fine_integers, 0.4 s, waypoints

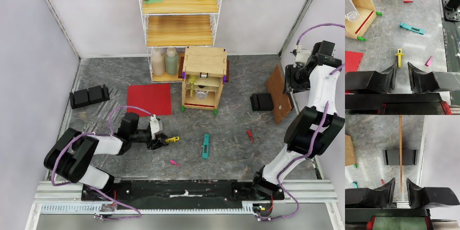R 371 -449 182, 48 1 -88, 1 -100 0, 34. L 211 65 41, 16 -92 -37, -98 -18 3, 31. Camera -189 12 955, 50 2 -87, 0 -100 -3
37110,-44928,18247,-30415,-136,-7697,3422,21102,6549,4147,16453,-13352,10876,3112

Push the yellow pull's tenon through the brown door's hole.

37111,-44914,18237,-30407,-147,-7664,3422,22252,5859,5812,15809,-13213,11597,3178
